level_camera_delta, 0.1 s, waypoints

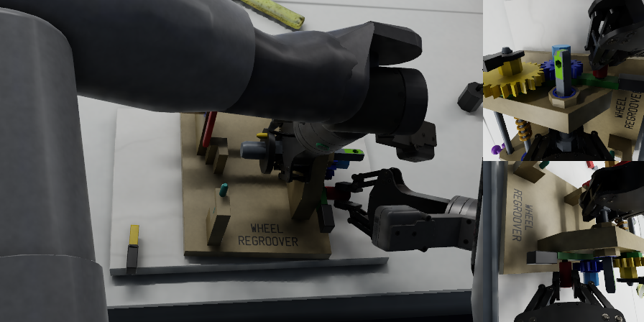R 259 673 442, -68 55 49, -5 -70 71, 15. L 174 639 471, -5 91 40, 7 41 -91, 24. Camera 750, 16 81 57, 98 -19 0

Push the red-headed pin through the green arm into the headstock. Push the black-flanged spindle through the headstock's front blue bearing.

R496499499501499501485 L505500501500499500476
